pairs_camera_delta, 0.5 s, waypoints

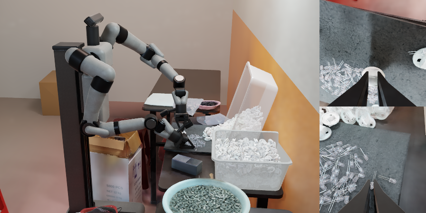R 158 196 1819, 81 49 31, 15 35 -92, 4. L 113 120 1941, 3 99 15, -5 -15 99, 12. Camera 830, 0 -94 -34

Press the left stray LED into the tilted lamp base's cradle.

R: rotation rx=-0.2 ry=-0.2 rz=+0.8 grip=-4 | L: position x=-21 y=+7 z=+6 rotation rx=+0.7 ry=+9.9 rz=+1.5 grip=-5
